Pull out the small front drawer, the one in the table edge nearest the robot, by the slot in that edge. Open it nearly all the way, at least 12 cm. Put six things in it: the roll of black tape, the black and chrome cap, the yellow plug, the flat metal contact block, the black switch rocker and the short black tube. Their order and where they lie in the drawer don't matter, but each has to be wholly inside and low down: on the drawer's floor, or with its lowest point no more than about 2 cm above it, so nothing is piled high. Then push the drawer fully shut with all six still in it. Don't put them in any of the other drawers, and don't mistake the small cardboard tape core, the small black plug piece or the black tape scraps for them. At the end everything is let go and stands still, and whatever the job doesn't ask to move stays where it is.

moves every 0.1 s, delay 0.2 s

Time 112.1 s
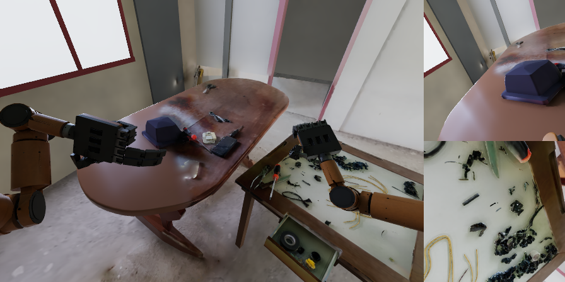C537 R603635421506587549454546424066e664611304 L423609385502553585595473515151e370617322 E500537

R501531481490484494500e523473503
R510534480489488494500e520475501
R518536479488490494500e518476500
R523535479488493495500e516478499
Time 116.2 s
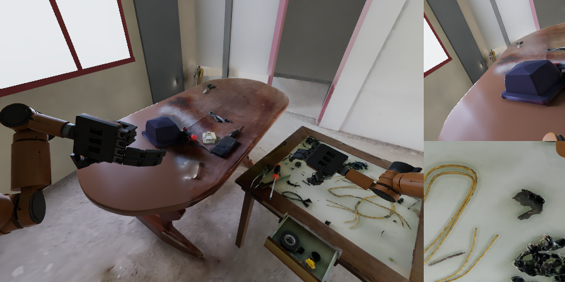C537 R625672416512596524506524403111e671592313 L423609385502553585595473515151e370617322 E500537

R500501501
R499502500
R499503500
R500503500
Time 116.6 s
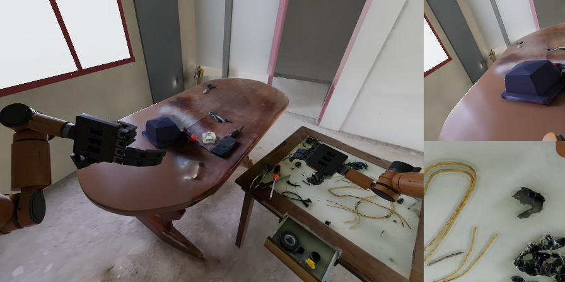C537 R625673416512596525506524403111e671593314 L423609385502553585595473515151e370617322 E500537

R500503499
R500503499
hold
hold
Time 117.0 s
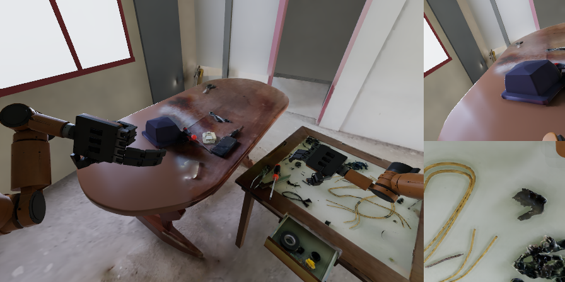C537 R625674416512596525506524403111e670594314 L423609385502553585595473515151e370617322 E500537

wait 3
R500501500
R500502500
R500502500
R500502500
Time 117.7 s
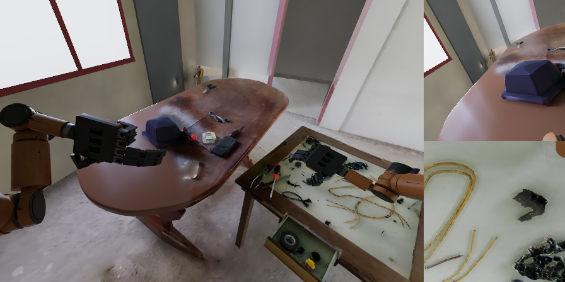C537 R625675416512596525506524403111e669594314 L423609385502553585595473515151e370617322 E500537

R500502500
R500502500
hold
R500501500
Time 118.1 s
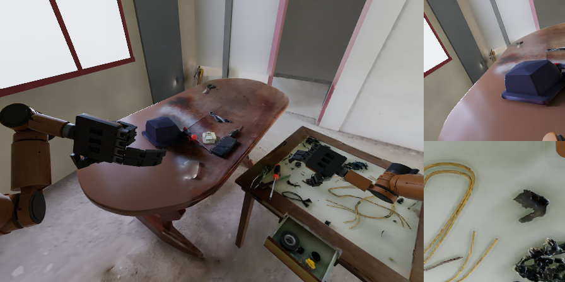C537 R625676416512596525506524403111e669595314 L423609385502553585595473515151e370617322 E500537

R500502500
R500502500
R500500500
hold
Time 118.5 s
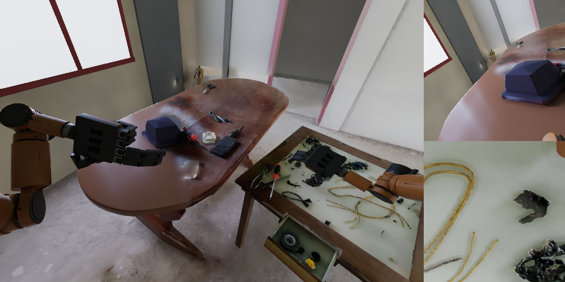C537 R625676416512596525506524403110e668595314 L423609385502553585595473515151e370617322 E500537

hold
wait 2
R505499497500507500500
R510499494500513500500
R510500491500515501500
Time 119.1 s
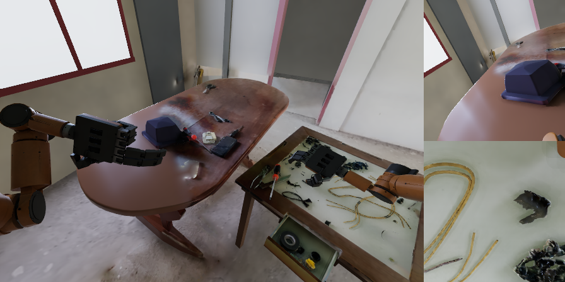C537 R626676416514596525502525403110e670596312 L423609385502553585595473515151e370617322 E500537

R510501490500516501500
R505502493499508501500
R505501493499509501500
R508499491500514500500
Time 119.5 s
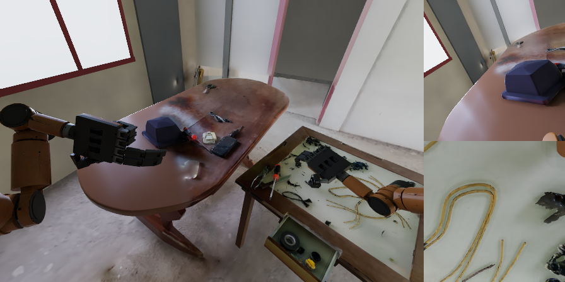C537 R630676412518596521483525405110e676597305 L423609385502553585595473515151e370617323 E500537

R502501492499508502500
R503502492499509502500
R508500491500515500500
R502501492499509502500
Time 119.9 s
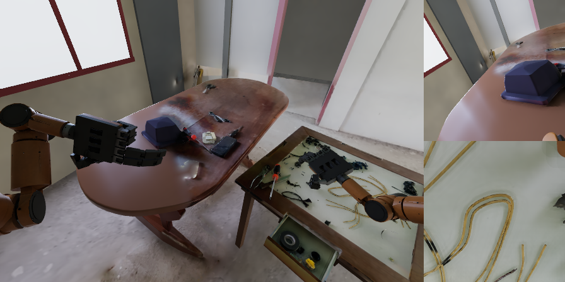C537 R633676410521596519469525408110e677600302 L423609385502553585595473515151e370617322 E500537

R502502492499508502500
R506500490500514500500
R501501492500509501500
R500502491500508502500
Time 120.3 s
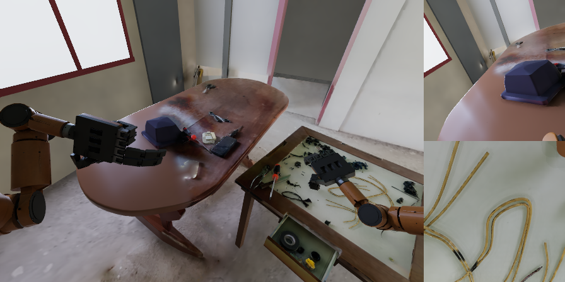C537 R636675406525596514450525417110e675606297 L423609385502553585595473515151e370617322 E500537

R506500489500513500500
R501501492499509501500
R498501497
hold
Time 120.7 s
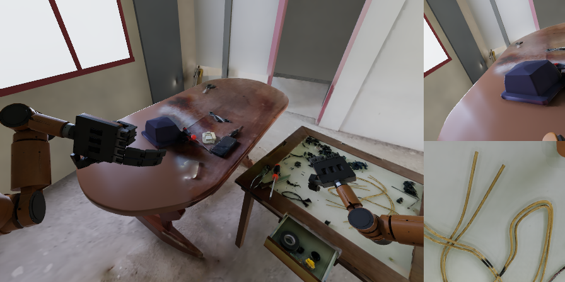C537 R637676403526596510440525424110e672610295 L423609385502553585595473515151e370617322 E500537

R500494500
R500488500
R500472500500500500460
R500458500500500500460
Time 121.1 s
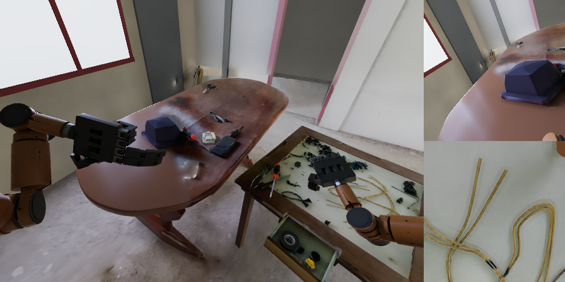C537 R637673402526596510439524425110e673610294 L423609385502553585595473515151e370617322 E500537

R500475501501500500495
R499495500
hold
hold
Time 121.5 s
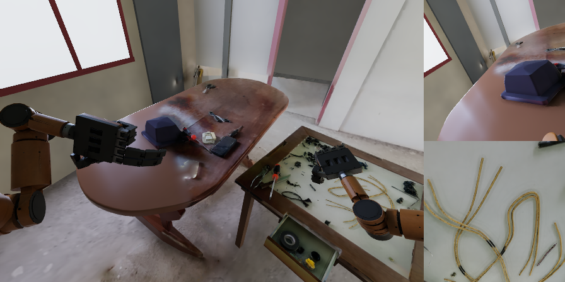C537 R637663403526596510439525425067e676607294 L423609385502553585595473515151e370617322 E500537

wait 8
R498499501501499500500e500499501
R494496504502497501500e501497502
R489492507503494502500e503494504
R483489509505492502500e504491506
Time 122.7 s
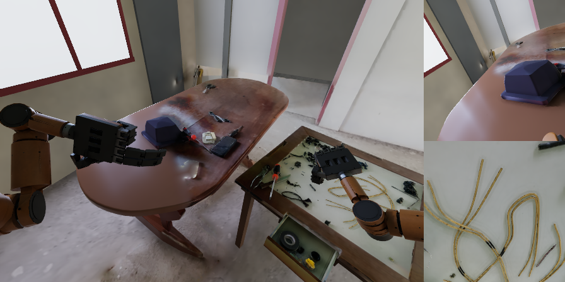C537 R635662403525596512440525424066e676606295 L423609385502553585595473515151e370617322 E500537

R480488509505489502500e504489508
R478489507504487503500e506487507
R477490505504486503500e506485508
R478494502502485502500e506484509
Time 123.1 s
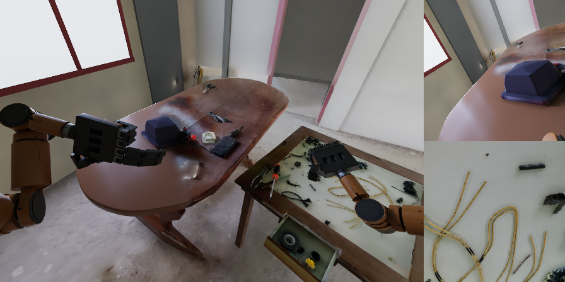C537 R627658406518596521450528418066e678602297 L423609385502553585595473515151e370617322 E500537

R482499498500485501500e506483508
R486503494499486500500e506483507
R491508492497487499500e506484506
R497511490495488500500e506484505
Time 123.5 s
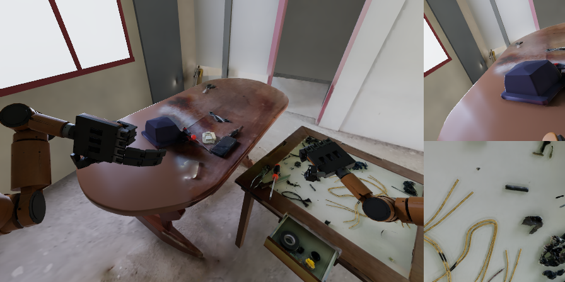C537 R617657405508596526472527408066e681595300 L423609385502553585595473515151e370617322 E500537

R503513489495490499500e506484504
R507514489494492498500e505486503
R509513490494494498500e505488501
R510511492495495498500e504490501
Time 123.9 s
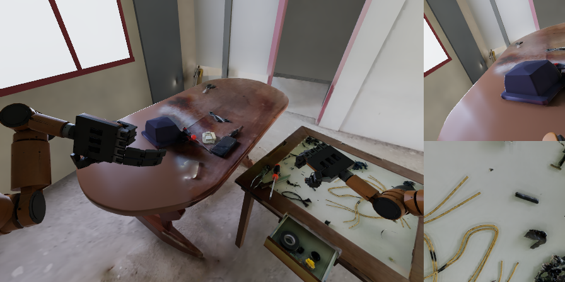C537 R616663400504598518487518403066e683588302 L423609385502553585595473515151e370617322 E500537

R509508494496497498500e503492501
R506505497498499498500e502495500
R502501499e501499500
hold
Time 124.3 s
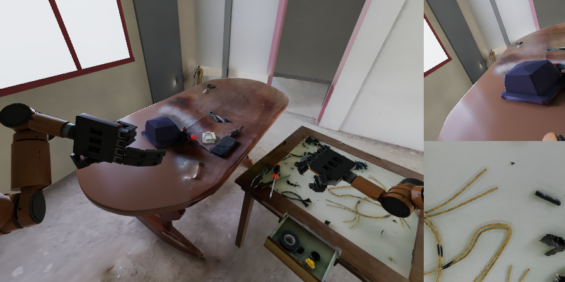C537 R619667397506599512492513401066e685585302 L423609385502553585595473515151e370617322 E500537

hold
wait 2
R504504501e499501501
R514514504500499501500e495504504
R522522505501497501500e492507507
